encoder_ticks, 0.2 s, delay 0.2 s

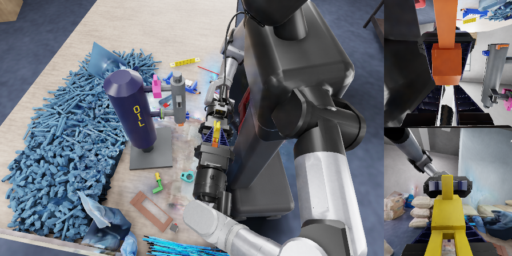R joints -16 -32 67 -102 0 -33 -77, 191 149 234, 18 92 34, 97 -21 7, 24. L joints -26 87 -57 -113 -6 -65 -137, 177 103 285, -21 -97 -9, 97 -21 6, 24. Camera 278 469 887, -3 -53 -85, -100 5 0
1863,1682,2808,884,2043,1673,1173,24,1750,3036,1398,763,1975,1306,495,24

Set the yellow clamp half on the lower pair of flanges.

1863,1682,2808,884,2043,1673,1173,0,1718,3036,1357,750,1986,1327,509,0
